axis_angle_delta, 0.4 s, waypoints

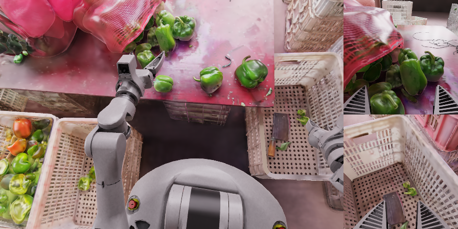R 518 -375 -19, 56 -18 -81, -31 -95 0, 50. L 677 259 129, 90 1 -43, 3 -100 4, 108. Camera 269 19 772, 28 17 -94, 15 -98 -13

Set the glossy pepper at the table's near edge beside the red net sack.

right position: 0.0 0.0 0.0; gripper: 5.1
left position: -2.0 2.7 -3.6; rotation: 0.22 0.66 0.72 8.8; gripper: 11.0
